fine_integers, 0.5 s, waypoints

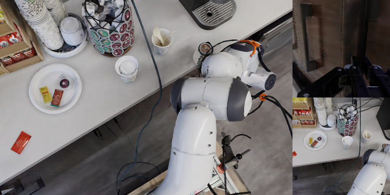R 429 -542 -123, 66 4 -75, 75 3 66, 15. Camera 163 25 1086, 23 -13 -96, -49 -87 0
42915,-54224,-12323,17695,18539,7020,1483

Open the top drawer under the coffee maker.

32921,-54945,-12502,17821,18632,6734,0
